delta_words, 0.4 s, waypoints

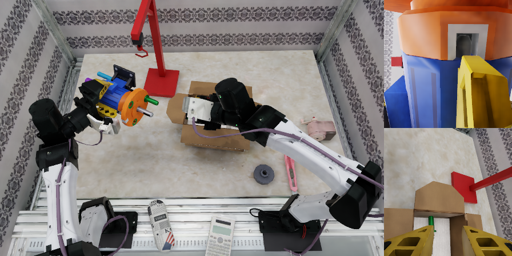R -1 674 447, -65 55 52, 16 -58 80, 24. L -250 626 458, 59 14 79, -7 99 -13, 86. Camera 956, -2 87 49, 100 2 0

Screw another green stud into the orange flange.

R right 64 down 77 away 50 tipnear 21 cw 10 tipright 26 open 6 L right 0 close 40
